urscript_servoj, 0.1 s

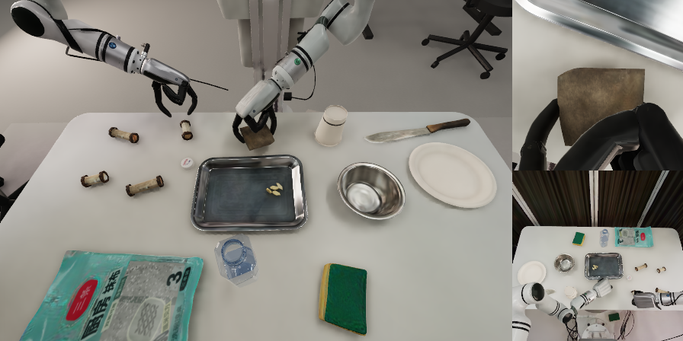R joints 61 -88 -55 -56 -109 89 -31, 282 -243 60, 5 -13 -99, -35 93 -14, 41, tips -36 90 123, -52 123 139, -39 71 78, -49 76 61, -64 78 50. L joints -77 -107 10 -88 42 58 66, 334 -25 33, -4 -3 -100, 40 -92 1, 72, tips 26 81 135, 41 143 145, 33 73 79, 47 77 69, 61 81 58. Camera 719 7 469, -53 -6 -84, -5 100 -4
servoj([1.0561, -1.5433, -0.9549, -0.9840, -1.8995, 1.5582, -0.5471]) # right
rq_move(154) # right
set_thumb([-0.036, 0.090, 0.123]) # right
set_index([-0.052, 0.123, 0.139]) # right
set_middle([-0.039, 0.071, 0.078]) # right
set_ring([-0.049, 0.076, 0.061]) # right
set_little([-0.064, 0.078, 0.050]) # right
servoj([-1.3503, -1.8686, 0.1696, -1.5395, 0.7400, 1.0204, 1.1440]) # left
rq_move(80) # left
set_thumb([0.026, 0.081, 0.135]) # left
set_index([0.041, 0.143, 0.145]) # left
set_middle([0.033, 0.073, 0.079]) # left
set_ring([0.047, 0.077, 0.069]) # left
set_little([0.061, 0.081, 0.058]) # left

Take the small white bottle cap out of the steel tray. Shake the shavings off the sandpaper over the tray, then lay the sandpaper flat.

rq_move(135) # right
set_thumb([-0.036, 0.090, 0.122]) # right
set_index([-0.052, 0.122, 0.139]) # right
servoj([-1.3371, -1.9208, 0.2291, -1.4398, 0.8480, 0.9942, 1.1185]) # left
rq_move(120) # left
set_thumb([0.026, 0.081, 0.136]) # left
